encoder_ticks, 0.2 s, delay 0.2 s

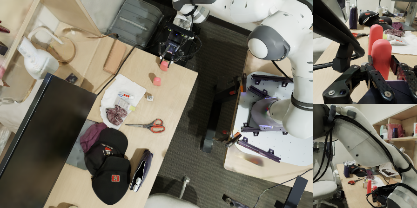R joints -39 54 4 -90 61 85 34, 569 -115 71, 17 97 -18, 99 -17 0, 38. Camera 543 169 1006, 2 -8 -100, -97 -24 0
1603,2664,2088,1027,2737,3013,2433,38

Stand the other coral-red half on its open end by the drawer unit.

1605,2688,2086,1053,2732,3007,2434,0
